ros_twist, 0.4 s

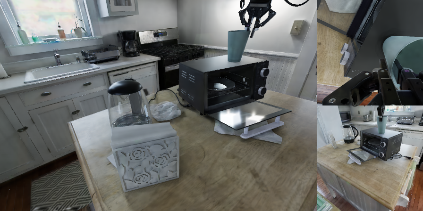R 620 -286 322, 11 4 -99, 97 19 11, 16. Camera 300 455 390, 71 -52 -48, -62 -78 -6

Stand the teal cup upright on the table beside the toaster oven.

twist: {linear: {x: 0.001, y: 0.000, z: -0.001}, angular: {x: 0.00, y: 0.01, z: -0.01}}
gripper: {position: 0.000}
